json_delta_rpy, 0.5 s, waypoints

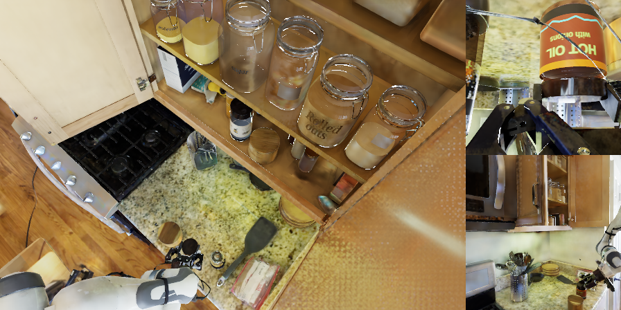R 534 -103 102, 70 42 -57, -52 85 -2, 66. Camera 463 -385 1361, 34 31 -89, 68 -73 1

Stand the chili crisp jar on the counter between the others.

{"arm": {"position": {"x": -13.2, "y": 5.8, "z": -16.7}, "rotation": {"roll": 0.4, "pitch": 1.4, "yaw": 0.1}, "grip": 0.29}}
